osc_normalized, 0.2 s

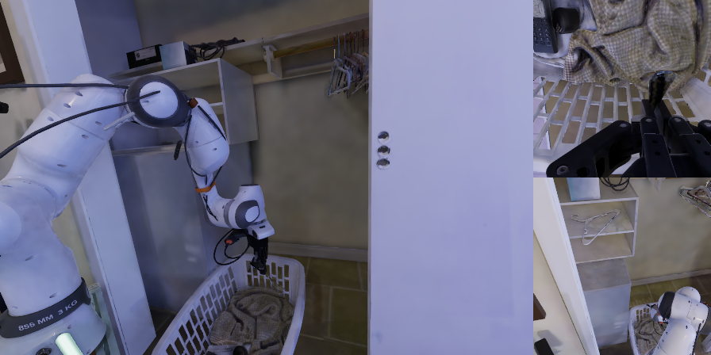R 544 -56 329, 2 -3 -100, 87 49 0, 8. Camera 81 -621 849, 67 71 -21, 71 -70 -10

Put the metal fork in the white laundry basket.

[0.014, -0.007, -0.163, 0.006, 0.007, -0.011, 1.00]
